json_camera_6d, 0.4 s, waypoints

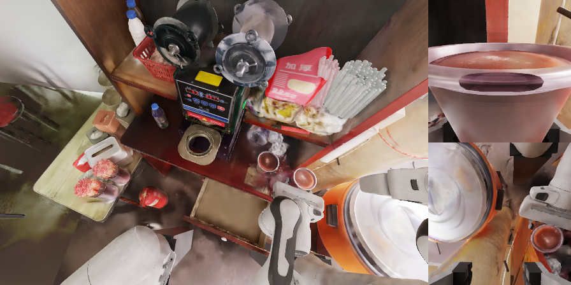R 484 126 473, 15 27 95, -98 -5 17, 45. L 369 183 763, 34 -65 68, 93 34 -14, 66. Camera 991, 0 -42 -91
{"right": {"position": [0.484, 0.126, 0.473], "rotation": [-0.097, 0.962, -0.256, -0.984, -0.053, 0.170], "gripper": 0.045}, "left": {"position": [0.369, 0.183, 0.763], "rotation": [0.137, -0.679, -0.722, 0.931, 0.337, -0.140], "gripper": 0.066}}

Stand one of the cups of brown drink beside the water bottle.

{"right": {"position": [0.484, 0.126, 0.473], "rotation": [-0.095, 0.962, -0.258, -0.984, -0.052, 0.169], "gripper": 0.046}, "left": {"position": [0.310, 0.125, 0.629], "rotation": [0.152, -0.673, -0.724, 0.914, 0.374, -0.156], "gripper": 0.064}}
